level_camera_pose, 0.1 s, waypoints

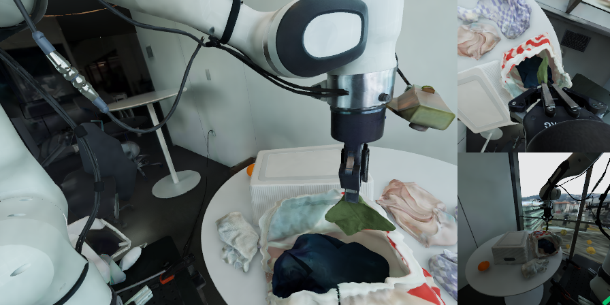R 175 275 345, -3 100 -1, -55 -2 -83, 9. Camera 556, -8 40 92, 98 20 0
R544569336497600499445498417009

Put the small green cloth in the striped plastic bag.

R540580328500600500460500408000
